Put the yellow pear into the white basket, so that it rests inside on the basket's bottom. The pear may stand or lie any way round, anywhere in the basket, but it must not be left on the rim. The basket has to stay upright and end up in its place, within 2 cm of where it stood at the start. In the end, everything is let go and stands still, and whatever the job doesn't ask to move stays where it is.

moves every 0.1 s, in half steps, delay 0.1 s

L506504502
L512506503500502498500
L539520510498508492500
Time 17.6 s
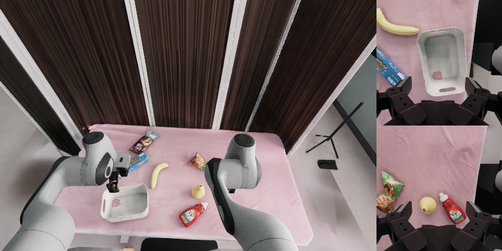C549 R550715348499600501498501400085e547631228 L425717349502600497499497400085e421630233

L565532517495514488500
L583544522495518484500
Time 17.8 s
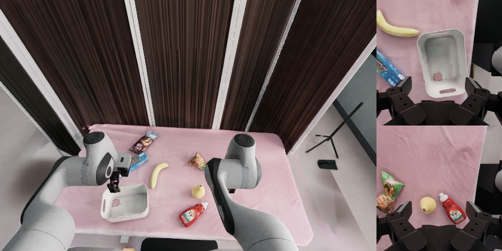C549 R550715348499600501498501400085e547631228 L427718349504600497497497400085e421629233

L571544523493516488500
L571548525493518488500
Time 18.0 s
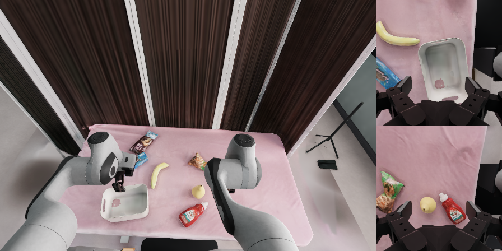C549 R550715348499600501498501400085e547631228 L433720350507600497493497400085e420628236

L573550526493520486500
L582550530493520484500
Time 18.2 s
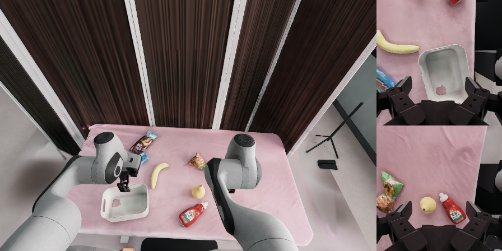C549 R550715348499600501498501400085e547631228 L438723351510599495489496401085e419627239

L567542527493518488500
L569542529493518488500
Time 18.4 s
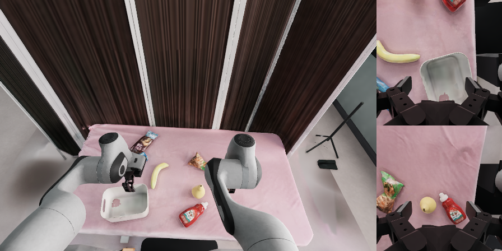C549 R550715348499600501498501400085e547631228 L444726352513599494485496401085e418626243

L576544530493518486500
L584548532493520484500
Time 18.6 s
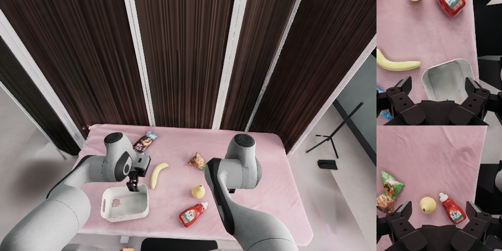C549 R550715348499600501498501400085e547631228 L448728353516598492481495402085e419624248

L569542529493518486500
L572546530493518488500
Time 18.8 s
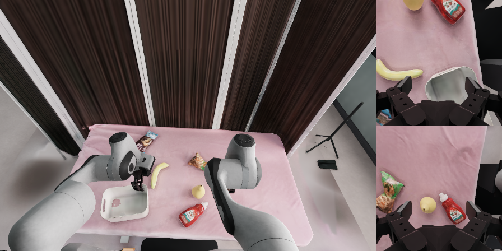C549 R550715348499600501498501400085e547631228 L454731355519598490477495403085e419623253

L576548532493520486500
L586550534493520484500
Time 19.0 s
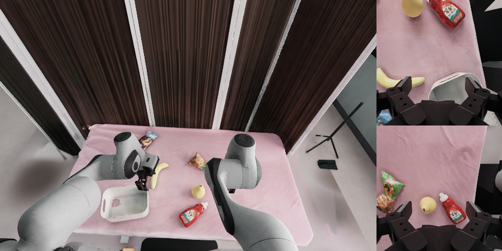C549 R550715348499600501498501400085e547631228 L459733356522597488472494404085e420623258

L571546528493518488500
L574548530493518488500
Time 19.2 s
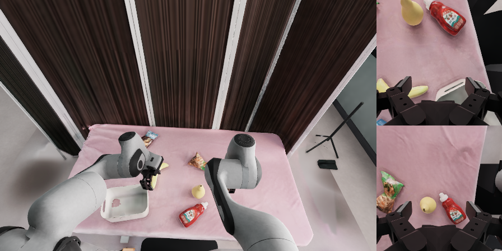C549 R550715348499600501498501400085e547631228 L465736357525596486468494405085e421622263

L578550532495518486500
L586552534495520484500
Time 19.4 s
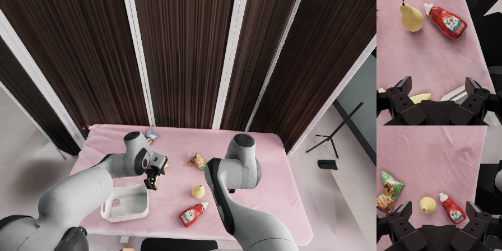C549 R550715348499600501498501400085e547631228 L470739358527595483464494407085e423622268

L571546528495516488500
L573550528495518488500
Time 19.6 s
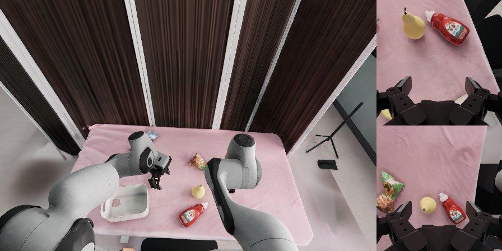C549 R550715348499600501498501400085e547631228 L476741360529594481460494409085e425622273

L578552530495518486500
L586556534495520484500
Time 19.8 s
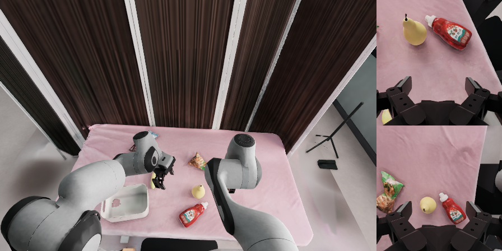C549 R550715348499600501498501400085e547631228 L480744361531593479456494410085e427623278

L572550530495518486500
L576552530495518486500
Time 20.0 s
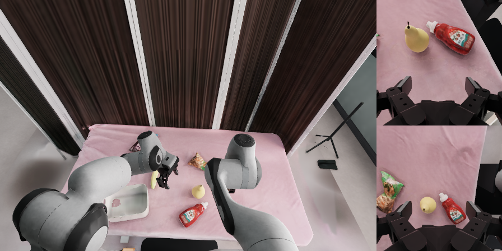C549 R550715348499600501498501400085e547631228 L486746362534591477452495412085e430624283

L580554530495518486500
L586556530495520484500
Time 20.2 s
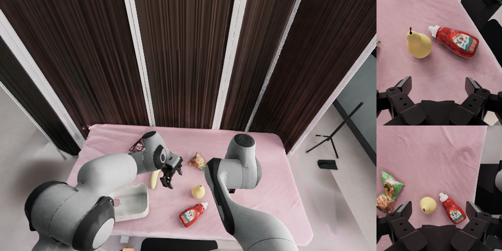C549 R550715348499600501498501400085e547631228 L491749363535590474448496414085e433625288

L573550528495516486500
L567550525495516488500
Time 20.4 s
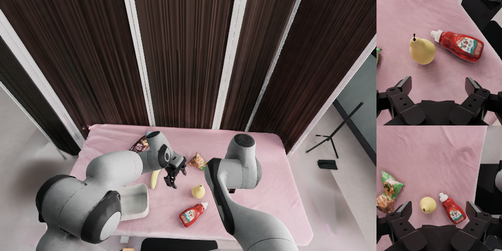C549 R550715348499600501498501400085e547631228 L496752365537588472445497417085e435627293

L557546521495514488500
L553542517495512488500
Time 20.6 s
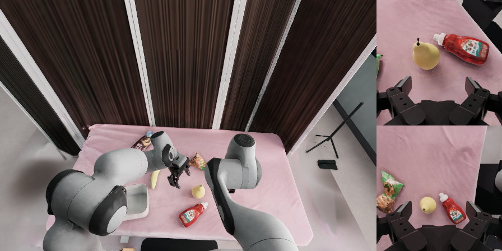C549 R550715348499600501498501400085e547631228 L501755366538587470442497419085e438629297

L547536514496510490500
L541532512496510492500
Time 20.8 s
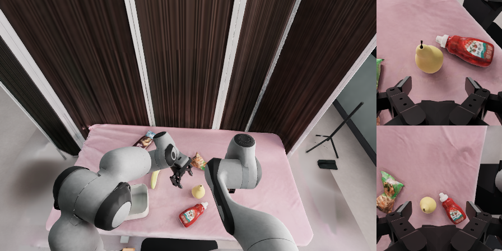C549 R550715348499600501498501400085e547631228 L504757367539586468440498420085e439631301

L535526510498508492500
L530522509498508492500
